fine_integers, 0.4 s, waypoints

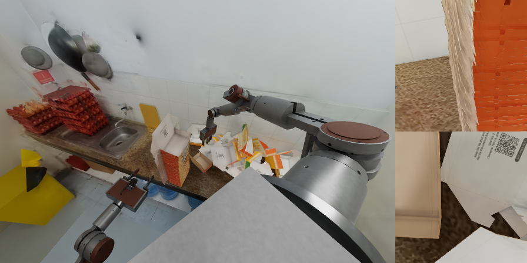R 612 -541 221, 5 3 -100, 14 -99 -2, 84. L 485 -6 408, 55 -82 -17, -83 -53 -16, 84. Base. Head -36 43. Camera 49 -36 1041, 59 -43 -68, -58 -81 1
61208,-54096,22129,-31111,-2158,-851,8400,48526,-645,40850,17516,-11167,16027,8400,0,0,0,-6208,7495

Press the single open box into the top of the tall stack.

61026,-51023,20454,-30798,-2227,-737,8400,48526,-652,40847,17519,-11169,16029,8400,1,1,22,-6190,7497
